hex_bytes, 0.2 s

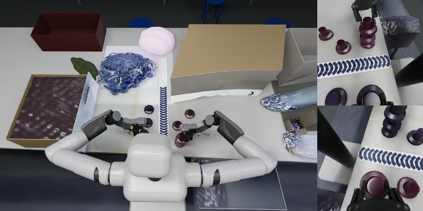R 144 1194 385, -59 80 -12, -19 1 98, 42. L -114 1196 414, 59 80 -7, -12 -1 -99, 41. Camera 1326, -1 89 46, 100 1 0

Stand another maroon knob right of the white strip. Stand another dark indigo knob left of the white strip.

7DC80A6EB7EA7FF7FF9D07E481F6E57F07FE81C9FE
